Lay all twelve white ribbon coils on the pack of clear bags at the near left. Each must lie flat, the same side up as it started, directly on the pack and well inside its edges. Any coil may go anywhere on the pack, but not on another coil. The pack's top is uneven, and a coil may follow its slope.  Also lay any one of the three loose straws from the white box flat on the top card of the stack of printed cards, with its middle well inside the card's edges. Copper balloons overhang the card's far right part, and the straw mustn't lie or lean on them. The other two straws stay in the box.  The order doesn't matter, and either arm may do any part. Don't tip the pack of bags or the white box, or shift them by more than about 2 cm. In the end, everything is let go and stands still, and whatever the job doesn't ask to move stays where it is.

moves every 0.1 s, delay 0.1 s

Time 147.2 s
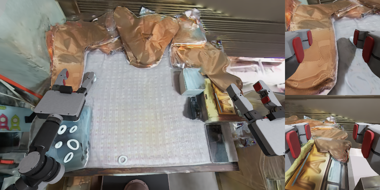C569 R609616310485519597599502515106e654576162 L424645333499540591599515494106e397602186

L498495495
L500487498
L510485500501500498500
L519487501503500496500
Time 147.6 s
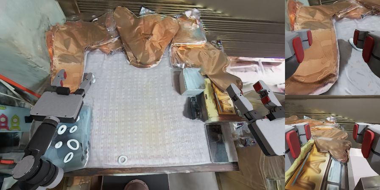C569 R609616310485519597599502515106e654576162 L425641332499540592599515495106e397603185

L531492503505500493500
L540496503506501491500
L531498502504501494500e510499505
L519500501503500497500
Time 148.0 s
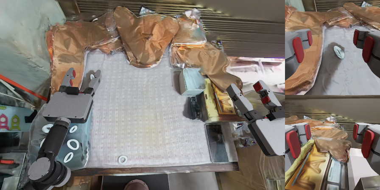C569 R609616310485519597599502515106e654576162 L439640333504534594600504494106e402603185

L509499501
L503500500
hold
hold
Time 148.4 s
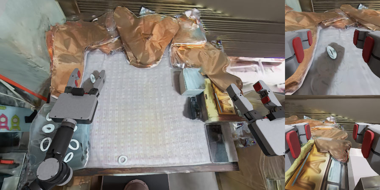C569 R609616310485519597599502515106e654576162 L441639333504532595600504495106e403602186

hold
L499506499500500500460
L499513498500500500460
L500517497500500500488
L498517497500500500481
L499513498499501501512
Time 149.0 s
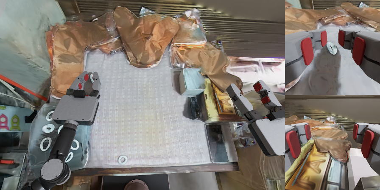C569 R609616310485519597599502515106e654576162 L440645332504531595600503495048e402602187

L499509500
L500507500
L500507500
L500504500
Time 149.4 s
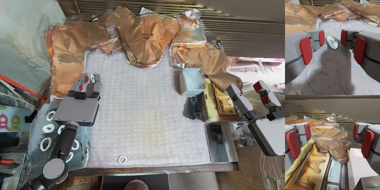C569 R609616310485519597599502515106e654576162 L441648332504532595600503494048e401602188

hold
L500500500500500500475
L500500500500500500475
hold
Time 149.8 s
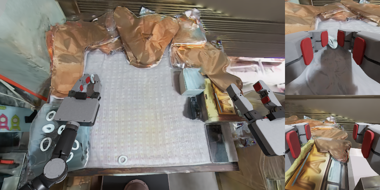C569 R609616310485519597599502515106e654576162 L440648332504532595600503494021e401602188

hold
hold
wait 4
L500497500
L500493500
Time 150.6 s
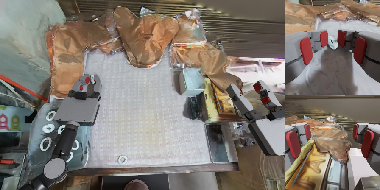C569 R609616310485519597599502515106e654576162 L440648333504532595600504494023e401602188

L500483500
L499477499
L500478499
L501482499e499501499
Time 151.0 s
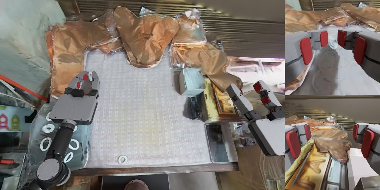C569 R609616310485519597599502515106e654576162 L440640333504532595600504494023e402602186

L501490500e497500502
L501497500
hold
hold
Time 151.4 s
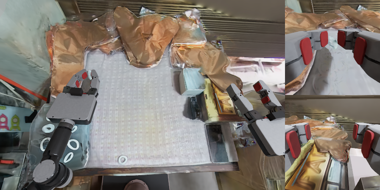C569 R609616310485519597599502515106e654576162 L441637332505532595600503494023e401603184

L499500494500501500500
L497499489500503500500
L493500475500506500500
L491498463499509501500
L488500452498512502500
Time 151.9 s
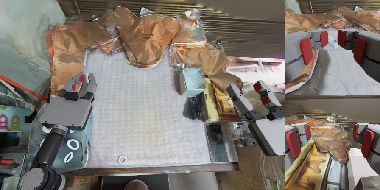C569 R609616310485519597599502515106e654576162 L438636323512532594599504486023e391603176

L487498446499514501500
L485499443499515502500
L484499444499515503500e442471461
L485499444499515503500
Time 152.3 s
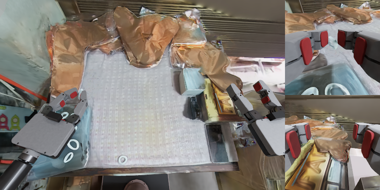C569 R609616310485519597599502515106e654576162 L434634300532534589593506464023e371597157

L484500444499514503500
L483500444499514503500
L481500445500513502500
L481502446501513501500
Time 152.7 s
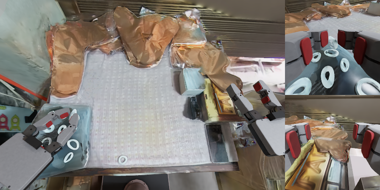C569 R609616310485519597599502515106e654576162 L430633275550535579582509444023e365587138

L481504447501513500500e504481471
L482506447503513499500
L483509446504514498500
L484510454503512497500
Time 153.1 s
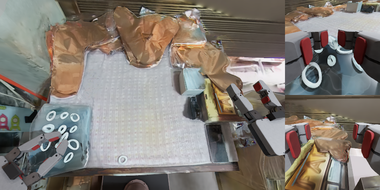C569 R609616310485519597599502515106e654576162 L425636252567531568568511428023e367581128

L486509462502510498500
L491509475502506499500e489495506
L495510486501503499500
L499511494
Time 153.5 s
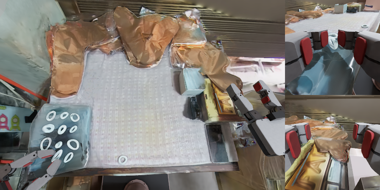C569 R609616310485519597599502515106e654576162 L422640240574528561561511421023e365580129

L500511499
L500506500
L500502500
hold
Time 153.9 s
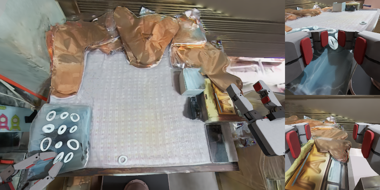C569 R609616310485519597599502515106e654576162 L422643239574528561560511421023e364581130

hold
L500499500500500500516
L500498500500500500516
L500495500500500500506
L500492500
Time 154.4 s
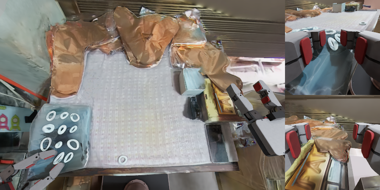C569 R609616310485519597599502515106e654576162 L422641239574527561560512421036e364580130

L505488499
L510484499500501500500
L525488498499503500540
L538493497498504500540
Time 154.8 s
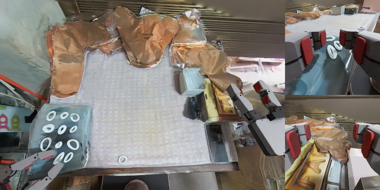C569 R609616310485519597599502515106e654576162 L427636240575528559559511420063e364579128

L551495496498504500540
L559497495498505500529
L563499495498505499512e496507510
L563502495498505499500e494510517
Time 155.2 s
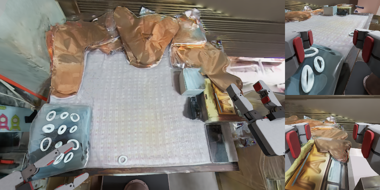C569 R609616310485519597599502515106e654576162 L450636239579530554554508416106e365581130

L564502493497506499500
L563501495498506499500
L555501496499505500500
L547501497499504500500
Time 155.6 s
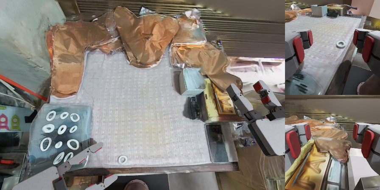C569 R609616310485519597599502515106e654576162 L476638238583532546548505412106e364587138

L532500497499503499500
L519500498
L508500500e496502511
L503499500e494499508
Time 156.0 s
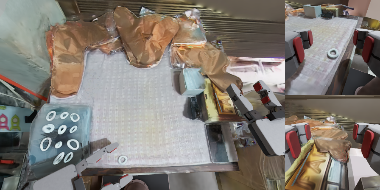C569 R609616310485519597599502515106e654576162 L485638238584531544546504411106e365591144

hold
hold
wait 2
L500505500500501500460
L500510500500501500460
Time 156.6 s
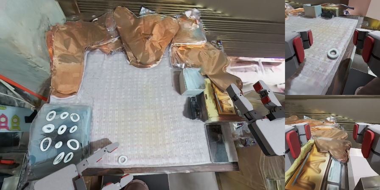C569 R609616310485519597599502515106e654576162 L485639237584532543545503411065e364591145

L499514501500500501494
L499516501500500501492
L500514501
L500511501
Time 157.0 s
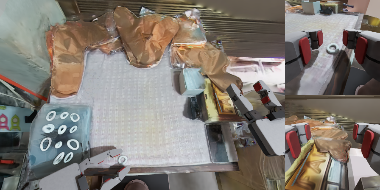C569 R609616310485519597599502515106e654576162 L485645237584533543544504410059e367593145

L500508500
L500506500
L500505500
L500505501
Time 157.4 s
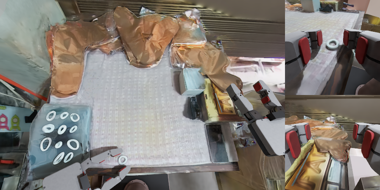C569 R609616310485519597599502515106e654576162 L485648237584533543544504411057e369594144

L500503501
hold
L500500500500500500473
L500500500500500500473
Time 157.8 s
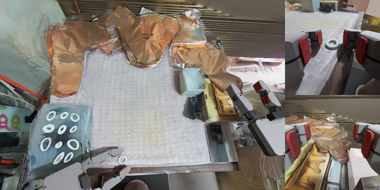C569 R609616310485519597599502515106e654576162 L485648237584532543544503410034e370594144

hold
hold
hold
hold
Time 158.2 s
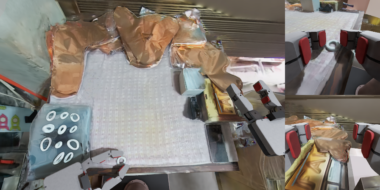C569 R609616310485519597599502515106e654576162 L485648237584532543544503410030e370594144

hold
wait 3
L500497500
L500493500
L500484499
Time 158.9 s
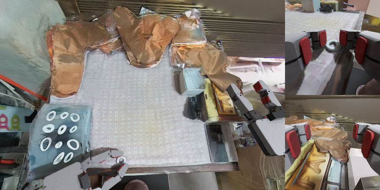C569 R609616310485519597599502515106e654576162 L485647238584532543545504411030e368593145

L500477499
L500478498
L500481499
L500490499
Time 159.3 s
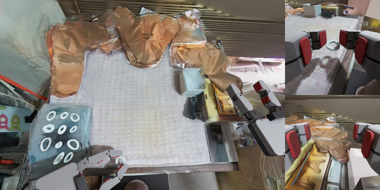C569 R609616310485519597599502515106e654576162 L485638238584532544545504411030e363591147

L501497499
hold
hold
hold
